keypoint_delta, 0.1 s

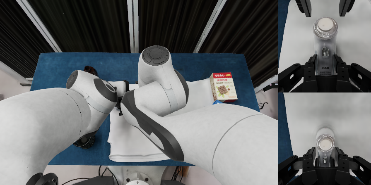R 41 697 248, 0 100 0, 2 0 -100, 42. L -27 773 247, 58 82 0, 0 0 -100, 34. Camera 857, 0 93 37, 100 0 0

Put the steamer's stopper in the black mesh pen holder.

R501504500502500502501501502 L499502499498502535498502466
